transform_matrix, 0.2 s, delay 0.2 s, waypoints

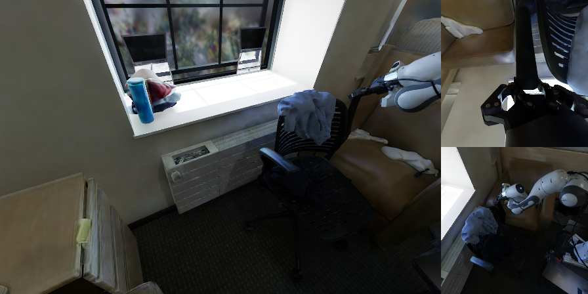R 849 9 94, 71 6 -71, -9 100 -1, 53. Camera 117 871 488, 74 -15 -65, -18 -98 1
matrix: -0.701 -0.095 0.707 0.849 -0.077 0.995 0.057 0.009 -0.709 -0.015 -0.705 0.094; gripper: 0.053

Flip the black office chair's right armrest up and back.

matrix: -0.748 -0.089 0.658 0.880 -0.066 0.996 0.060 0.013 -0.661 0.001 -0.751 0.069; gripper: 0.015
